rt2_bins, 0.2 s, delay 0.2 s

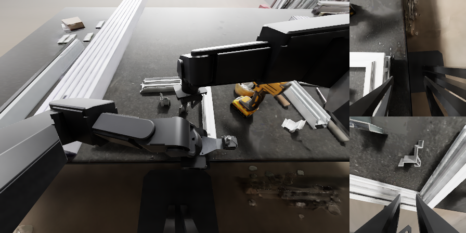R 472 -33 115, -14 -3 -99, 25 -97 0, 29. L 288 -70 112, -6 -53 -85, -100 8 3, 58. Base. Camera 218 23 481, 50 0 -87, -1 -100 0

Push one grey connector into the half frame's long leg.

0 128 128 128 128 128 128 177 128 128 128 128 128 128 103 136 128 128
